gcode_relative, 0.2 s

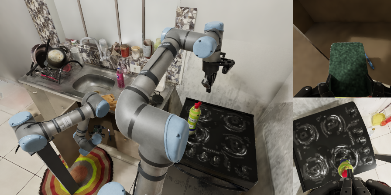R 615 -493 1086, -2 -18 -98, -100 10 1, 0. L 413 326 317, 40 62 -67, 59 -74 -33, 66. Camera -116 -616 1628, 62 43 -66, 57 -82 0

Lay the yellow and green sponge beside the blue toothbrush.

T2 G91 G1 X-27.5 Y18.9 Z-35.5 A0.1 B-0.6 C1.0 S24.8
